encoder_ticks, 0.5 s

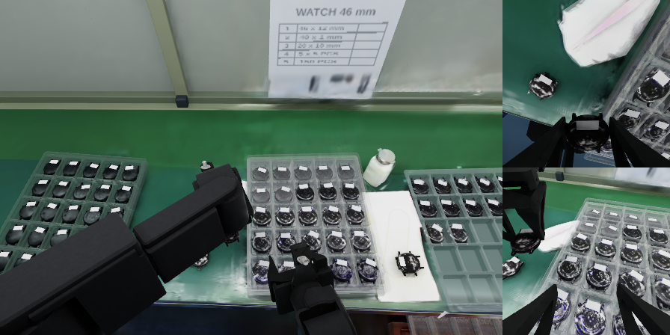R joints -19 14 51 -96 -19 -33 38, 469 -21 76, 82 28 -49, 31 -95 -1, 61. L joints 64 -12 -79 61 87 70 -67, 533 102 62, -2 0 -100, 40 -92 -1, 44. Camera 287 28 670, 55 4 -84, 3 -100 -3
1828,2208,2633,951,1827,1669,2482,61,2773,1915,1145,2737,3040,2849,1281,44

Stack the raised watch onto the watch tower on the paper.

1807,2168,2654,980,1853,1657,2497,62,2796,1954,1130,2743,3037,2868,1270,38
